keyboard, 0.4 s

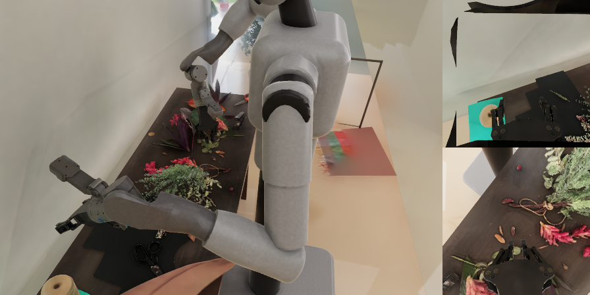R -43 758 1001, 18 93 -33, -87 -1 -49, 17. L -353 618 518, -70 60 39, 48 -1 88, 72. Camera 848, 0 62 78, 100 0 0

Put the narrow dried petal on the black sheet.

R> d26 f25 w7 q8 x1
